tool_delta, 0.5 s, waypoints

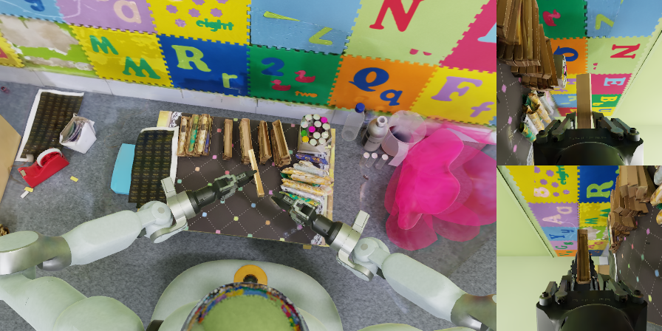R 82 1096 374, -83 0 56, 0 100 1, 42. L 21 1098 439, 89 2 45, 1 -100 2, 27. Camera 1249, 1 92 39, 100 -1 0

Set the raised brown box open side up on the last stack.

R500500540500497502493 L500500500500500500496
